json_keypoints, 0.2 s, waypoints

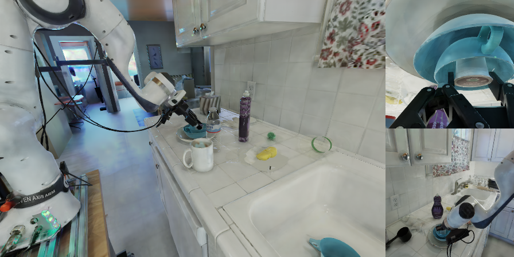R 640 61 62, 56 -36 -75, 54 84 -1, 50. Camera 217 -602 377, 46 80 -38, 85 -52 -7
{"arm": {"points": [573.1, 104.9, 151.9, 620.6, 31.6, 62.3, 658.8, 90.7, 61.9]}}

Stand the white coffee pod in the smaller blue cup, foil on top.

{"arm": {"points": [573.3, 105.0, 150.3, 632.6, 49.0, 61.0, 648.6, 74.2, 60.8]}}
